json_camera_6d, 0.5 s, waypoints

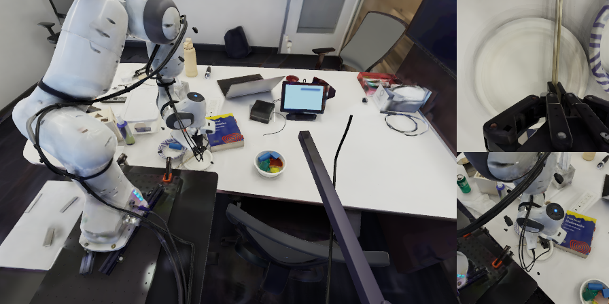R -166 7 1099, -11 66 74, -74 -56 38, 7. Camera 850, 0 -66 -75
{"arm": {"position": [-0.166, 0.007, 1.099], "rotation": [-0.666, 0.503, -0.550, -0.737, -0.556, 0.384], "gripper": 0.007}}

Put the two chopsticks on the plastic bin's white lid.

{"arm": {"position": [-0.190, -0.024, 1.064], "rotation": [-0.662, 0.505, -0.554, -0.741, -0.553, 0.381], "gripper": 0.000}}
